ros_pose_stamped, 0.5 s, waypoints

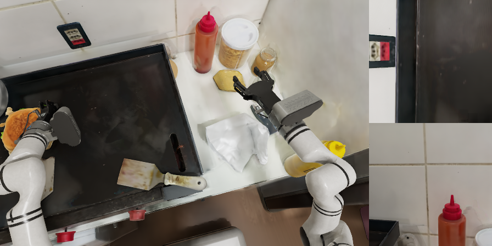R 530 -223 309, 96 15 -25, 16 -99 1, 62. L 650 350 196, 79 0 -62, -62 -1 -79, 0. Camera 233 45 893, 34 -10 -94, -27 -96 0
right_pose: {position: {x: 0.5300, y: -0.2227, z: 0.3088}, orientation: {x: -0.787, y: -0.069, z: -0.612, w: 0.045}}
right_gripper: {position: 0.0620}
left_pose: {position: {x: 0.6505, y: 0.3496, z: 0.1957}, orientation: {x: -0.639, y: 0.633, z: -0.308, w: 0.309}}
left_gripper: {position: 0.0000}

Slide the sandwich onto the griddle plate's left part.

left_pose: {position: {x: 0.6649, y: 0.4127, z: 0.1979}, orientation: {x: -0.708, y: 0.536, z: -0.277, w: 0.368}}
